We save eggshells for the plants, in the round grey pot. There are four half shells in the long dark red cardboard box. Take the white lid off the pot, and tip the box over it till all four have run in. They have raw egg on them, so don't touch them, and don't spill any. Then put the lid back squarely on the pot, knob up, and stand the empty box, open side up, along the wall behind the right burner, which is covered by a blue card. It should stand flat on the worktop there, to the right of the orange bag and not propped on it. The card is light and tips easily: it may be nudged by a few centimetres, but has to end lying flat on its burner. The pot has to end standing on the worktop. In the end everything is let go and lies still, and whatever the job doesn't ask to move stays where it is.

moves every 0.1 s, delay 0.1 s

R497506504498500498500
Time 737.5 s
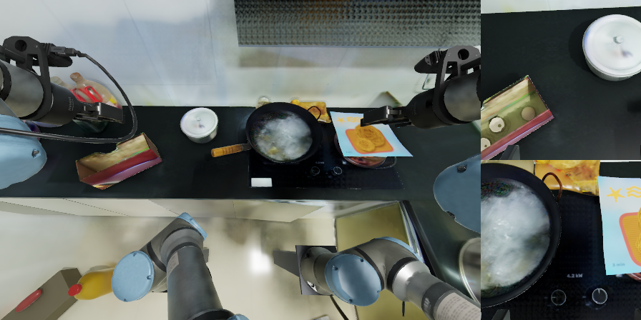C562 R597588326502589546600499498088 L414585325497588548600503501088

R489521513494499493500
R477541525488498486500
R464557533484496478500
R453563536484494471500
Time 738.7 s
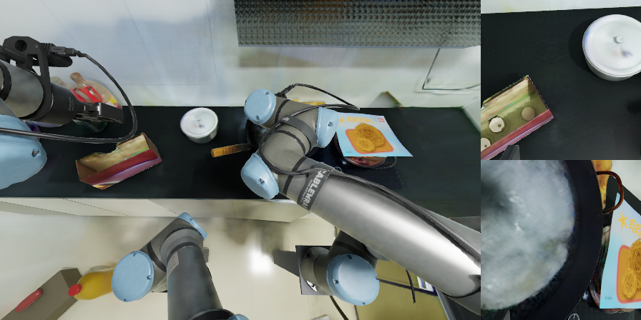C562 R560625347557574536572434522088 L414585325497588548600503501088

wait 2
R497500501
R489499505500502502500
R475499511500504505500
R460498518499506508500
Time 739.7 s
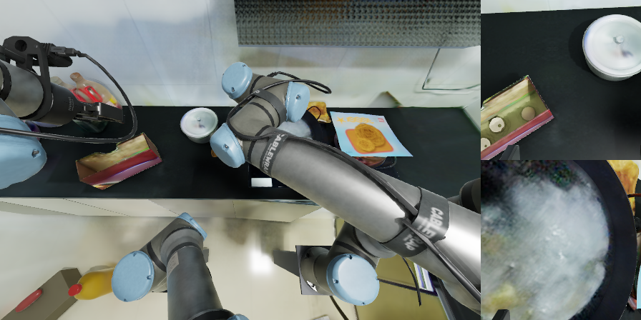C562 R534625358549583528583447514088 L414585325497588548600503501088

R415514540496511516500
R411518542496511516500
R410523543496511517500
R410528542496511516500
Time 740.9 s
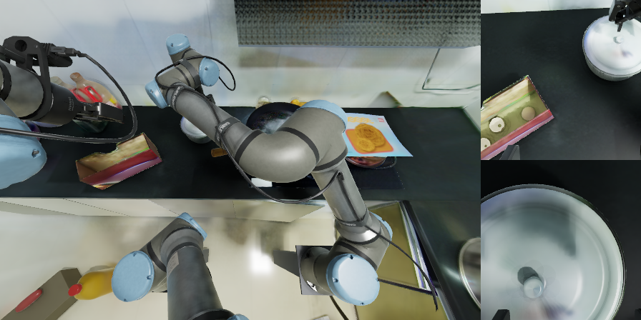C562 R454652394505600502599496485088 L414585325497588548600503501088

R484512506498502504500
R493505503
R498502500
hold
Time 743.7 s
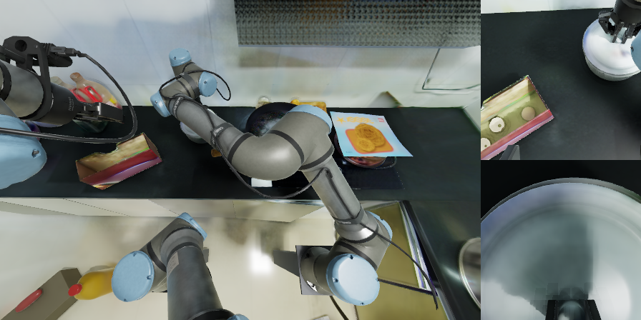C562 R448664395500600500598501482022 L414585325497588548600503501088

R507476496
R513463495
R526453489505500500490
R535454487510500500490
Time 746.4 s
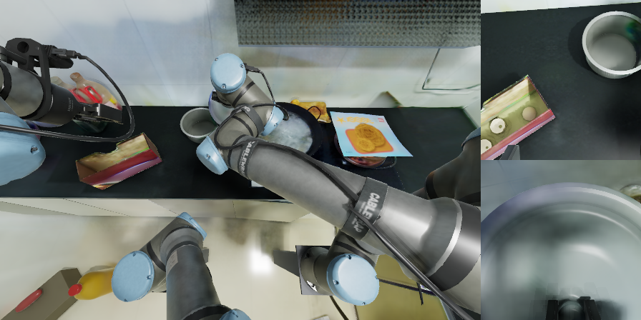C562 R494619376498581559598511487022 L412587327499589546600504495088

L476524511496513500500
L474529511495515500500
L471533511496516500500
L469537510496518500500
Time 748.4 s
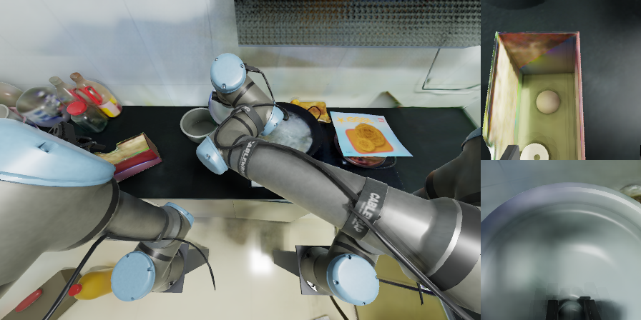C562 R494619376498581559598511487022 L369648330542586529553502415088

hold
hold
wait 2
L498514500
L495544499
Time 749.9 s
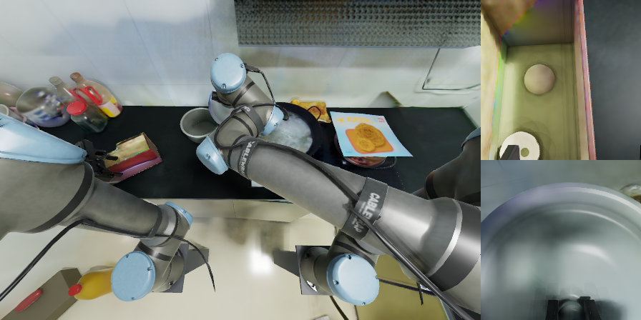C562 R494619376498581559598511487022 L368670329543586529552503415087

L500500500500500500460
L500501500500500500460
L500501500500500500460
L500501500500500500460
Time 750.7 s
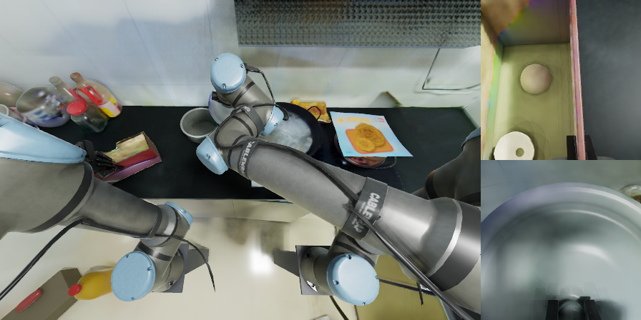C562 R494619376498581559598511487022 L368670329543586529552503415006

L500502500500500500495
L500502500500500500495
L500498500
L501493500
L504482504
L506472509
L510468515502500504495
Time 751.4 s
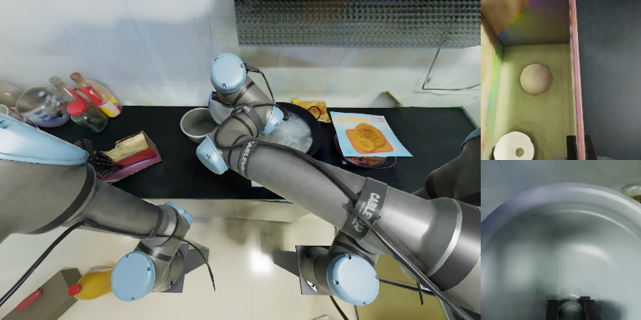C562 R494619376498581559598511487022 L368667329543585529552502415006

L513470517505500507495
L512477517508499512495
L511482514510499513495
L510486513510499515495
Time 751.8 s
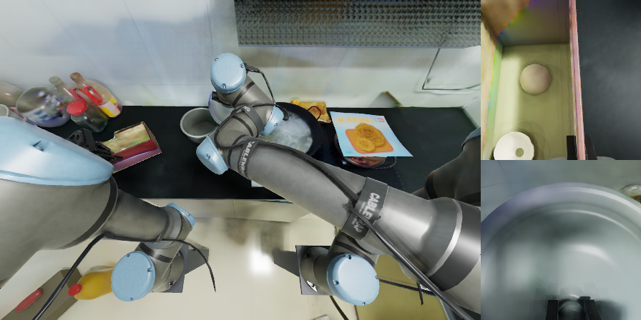C562 R494619376498581559598511487022 L372658335535587534552513415006

L510486514510500515495
L510487515510499515495
L510487514511499515495
L508490511508499511495
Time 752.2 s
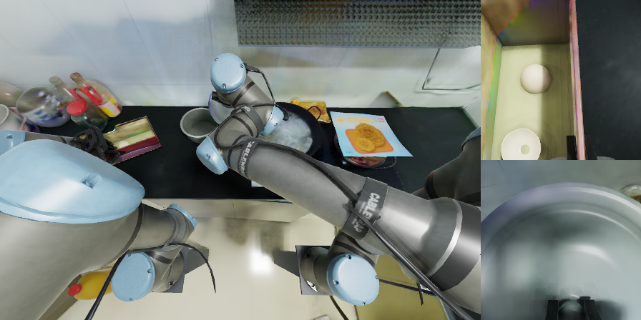C562 R494619376498581559598511487022 L376653339518587545548533419006

L506492508506500508495
L502496504502500503495
L501498502
hold
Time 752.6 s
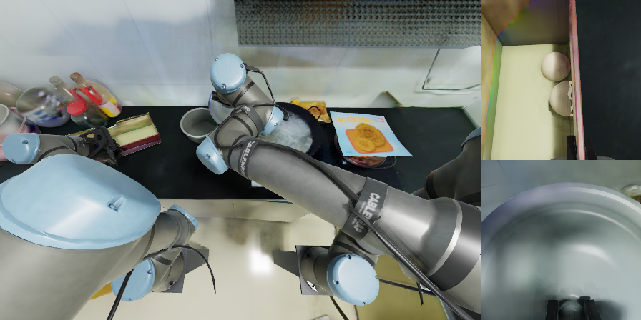C562 R494619376498581559598511487022 L378651342510586551545542421006

hold
L500498501
L500498501
hold
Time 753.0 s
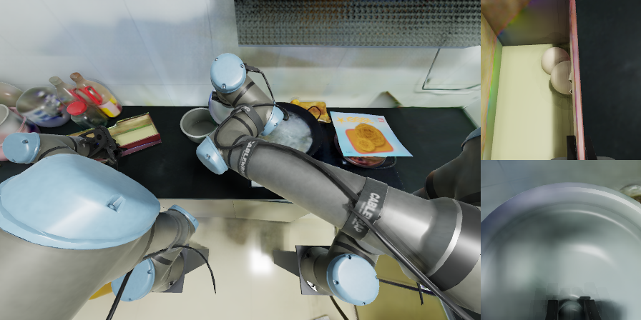C562 R494619376498581559598511487022 L378651342510586551545542421006

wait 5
L501497508502504504495
L504488532505515512495
L513475565509530524495
L528464595513543534495
L550458613517549540495
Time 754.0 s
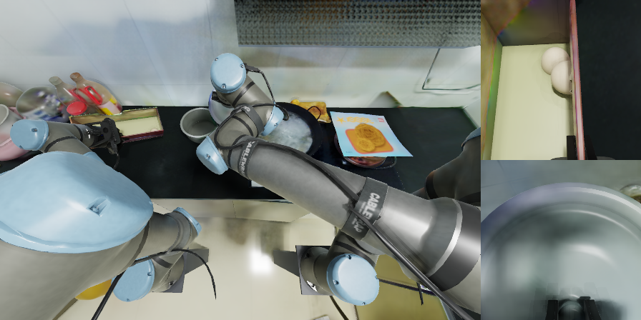C562 R494619376498581559598511487022 L382643362505582557507557418006

L571456617520550541495
L584458606520545537495
L582465582518536530495
L559478551512523519495
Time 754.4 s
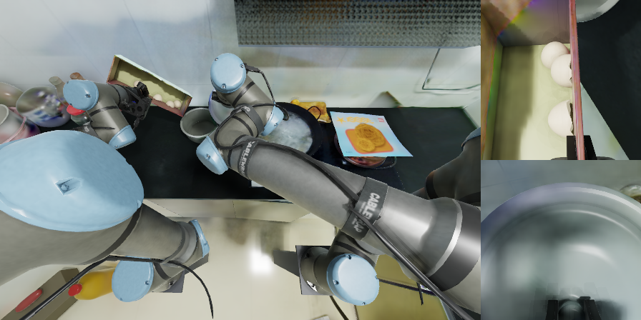C562 R494619376498581559598511487022 L409627401506568573437559450006

L528491522506510509495
L506499505501502502495
hold
L500503500
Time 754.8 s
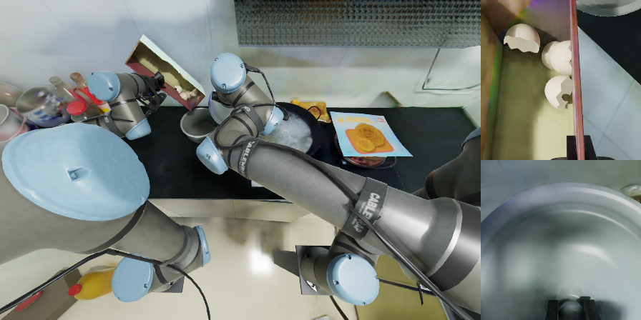C562 R494619376498581559598511487022 L416624407507565576428557459006

L500502500
hold
hold
hold
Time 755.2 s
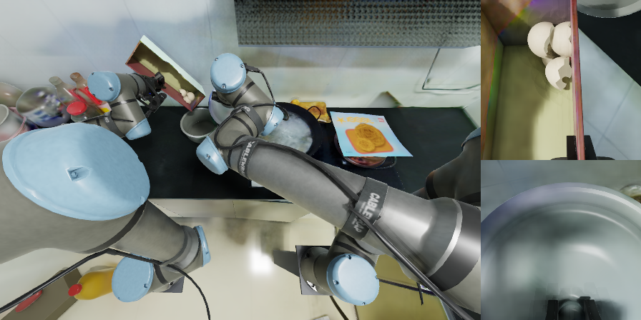C562 R494619376498581559598511487022 L416625407507565576429557459006

L500502500502501501495
L501504501503501502495
L502508501508503504495
L503510500511504505495
L504512498514505507495
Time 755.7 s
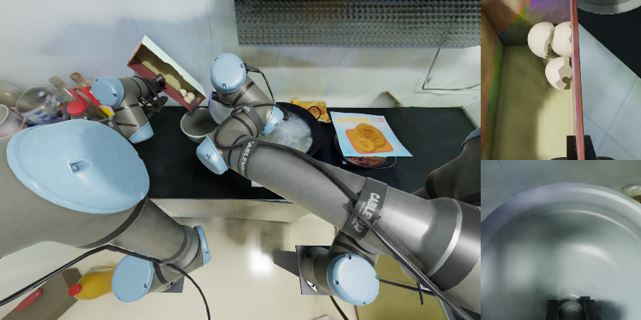C562 R494619376498581559598511487022 L416627407507559581425557466006

L504511497514505507495
L505510496515505507495
L505509495515505506495
L505504495515504506495
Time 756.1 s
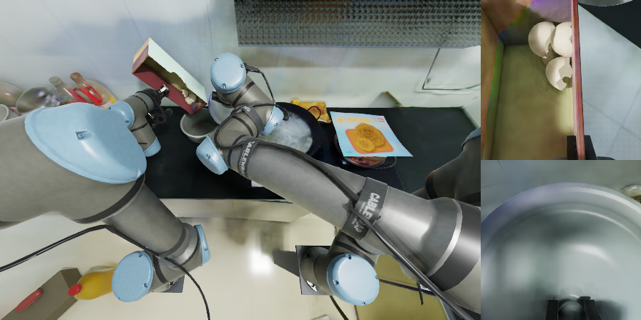C562 R494619376498581559598511487022 L418630406508543590418555481006

L505500495514504506495
L505496494515504506495
L505496493514504505495
L503497495510503503495
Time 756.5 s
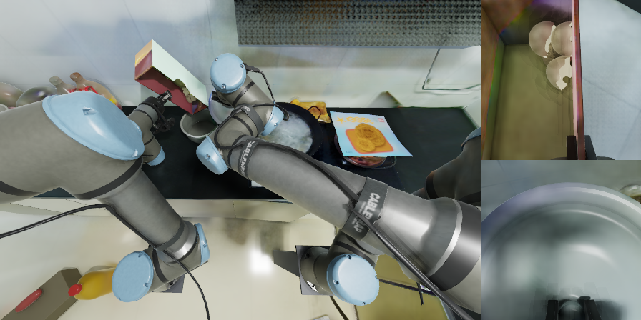C562 R494619376498581559598511487022 L420630404510526596414550495006

L503498495508503503495
L503498495509502503495
L503498494510502503495
L503499495509502502495
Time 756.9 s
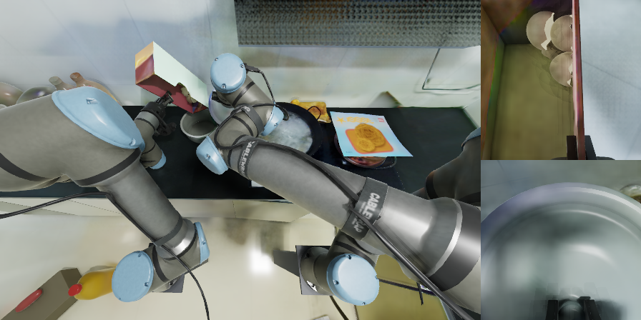C562 R494619376498581559598511487022 L421629402512517598412548503006

L502499495508502502495
L502499495508502502495
L501499496507502502495
L500500497505501502495
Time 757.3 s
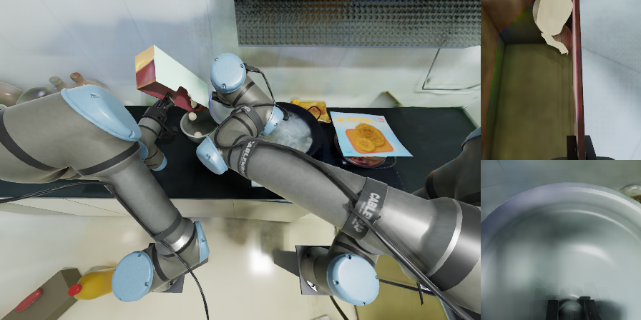C562 R494619376498581559598511487022 L423628400515507599411544510006

L500500498504501501495
L500500497503500501495
L500500497503501500495
L500500497503500501495
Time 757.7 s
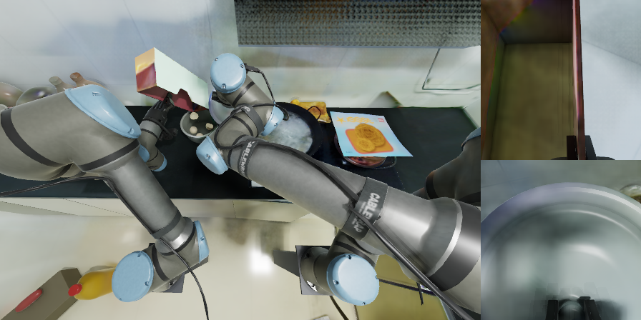C562 R494619376498581559598511487022 L423628399516502599410542513006

L500501497503501500495
L500501498503500501495
L501500498503501500495
L500500498503500501495
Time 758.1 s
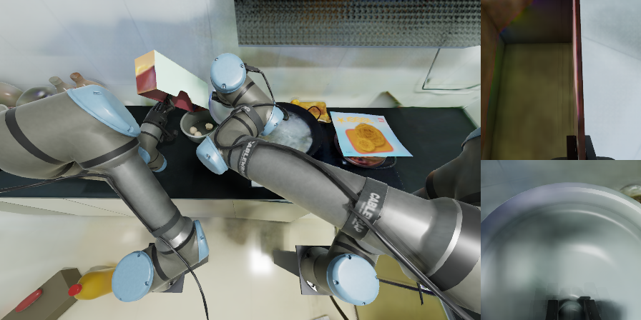C562 R494619376498581559598511487022 L423628398517499599410541516006

L501500497503501501495
L499501498
L500500498502501500495
L500500498502500500495
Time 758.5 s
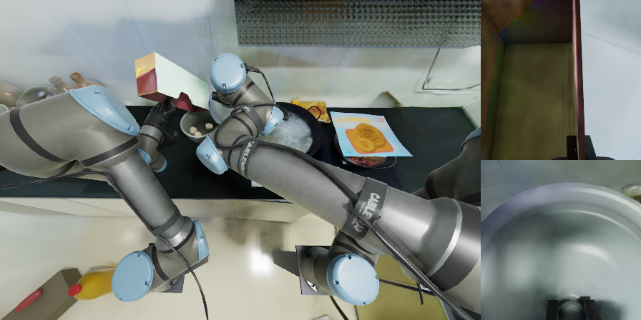C562 R494619376498581559598511487022 L424628397518496598410539518006

L500500498503500500495
L500501498
hold
hold
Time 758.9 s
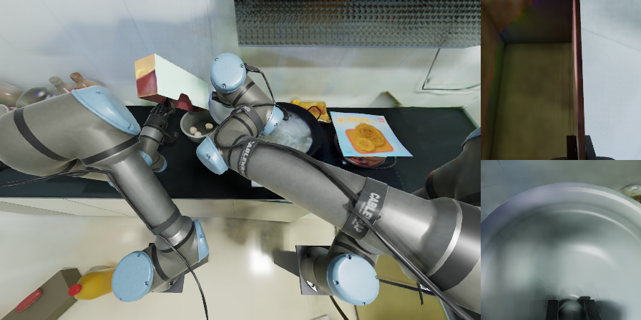C562 R494619376498581559598511487022 L424628397518493598410539519006

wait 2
L498500500
L495498501498499496495
L491496503495498490495
L487492504492497484495
L484491504490495480495
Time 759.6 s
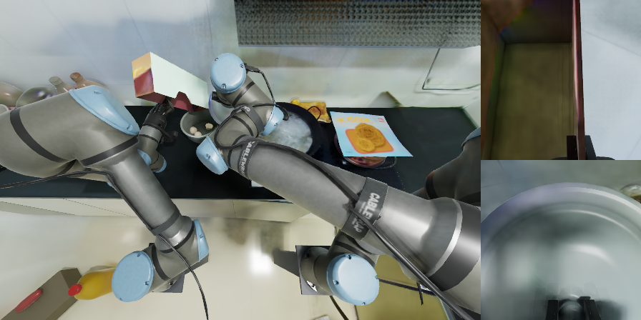C562 R494619376498581559598511487022 L422628397516496599413547516006

L481490502488493476495
L480492500486491472495
L479493498485490469495
L478496495484488467495
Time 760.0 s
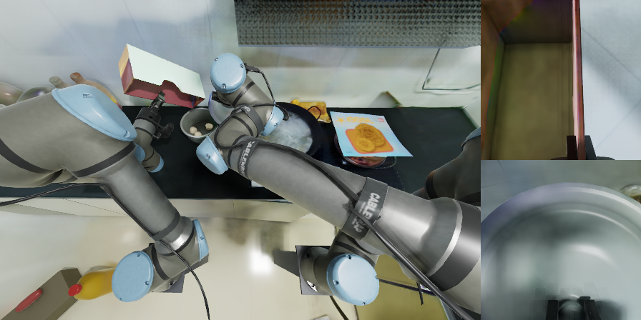C562 R494619376498581559598511487022 L415625398507508599431573499006

L478498490484486465495
L480502484484484464495
L482506479484482464495
L484509475484481465495
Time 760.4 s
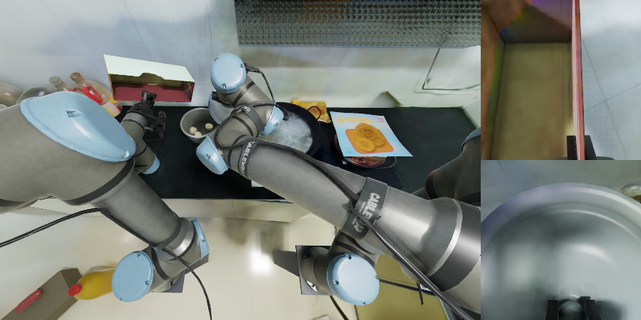C562 R494619376498581559598511487022 L407626394497527596472592473006

L487512470484479466495
L490514466485478468495
L493517463486477470495
L495517461487478473495
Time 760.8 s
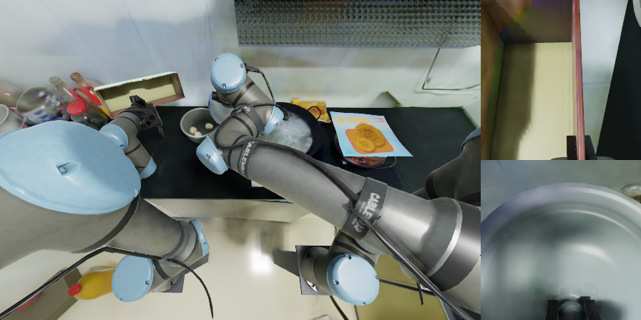C562 R494619376498581559598511487022 L403632381488551585527584454006

L497518460488478475495
L499517460489479478495
L500517463490481481495
L501514467491483485495
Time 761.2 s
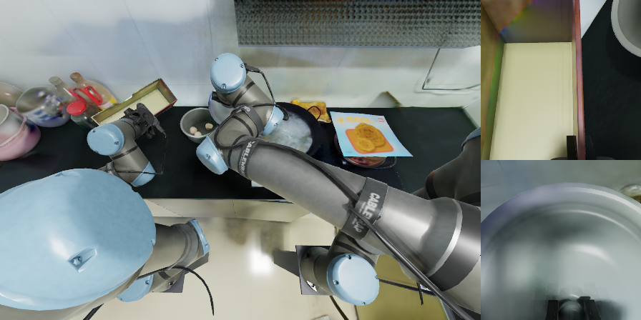C562 R494619376498581559598511487022 L402639367484567573562564455006

L501512472493486489495
L502509479495489492495
L502505487497494495495
L501501494499498498495
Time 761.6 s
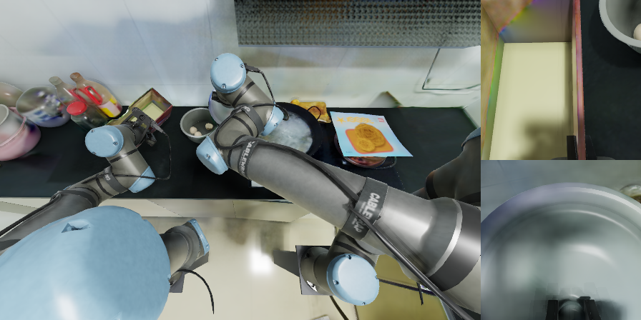C562 R494619376498581559598511487022 L403643359482573566575553460006

hold
hold
hold
hold
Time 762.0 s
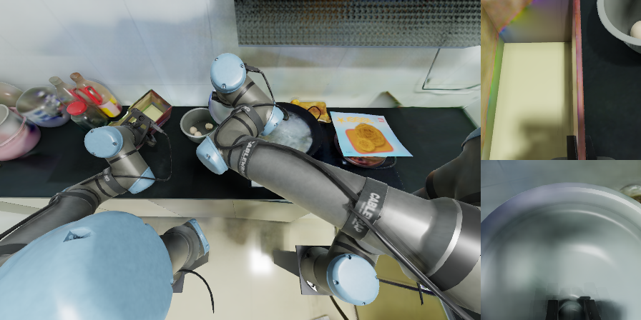C562 R494619376498581559598511487022 L403643358483574565576552461006

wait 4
L497519501497496491495
L491559499490488472495
L488592494483479454495
L491582491484480456495
L497542494492488476495
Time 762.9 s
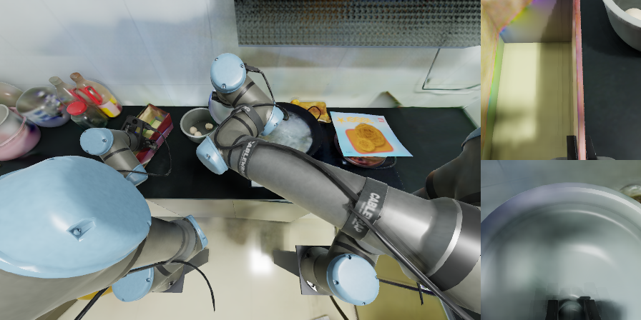C562 R494619376498581559598511487022 L400668356507585552596509473006

L500511499498496493495
hold
hold
hold
